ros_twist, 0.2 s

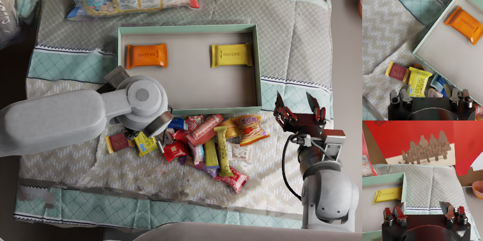R 431 -233 112, 82 12 -56, 6 -99 -12, 69. L 344 106 94, 10 4 -99, 69 -73 4, 68. Camera 117 9 1176, 21 1 -98, 7 -100 0

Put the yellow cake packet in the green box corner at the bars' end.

right_twist: {linear: {x: 0.000, y: 0.000, z: 0.000}, angular: {x: 0.00, y: 0.00, z: 0.00}}
right_gripper: {position: 0.069}
left_twist: {linear: {x: -0.050, y: -0.010, z: -0.005}, angular: {x: 0.06, y: -0.05, z: -0.24}}
left_gripper: {position: 0.067}
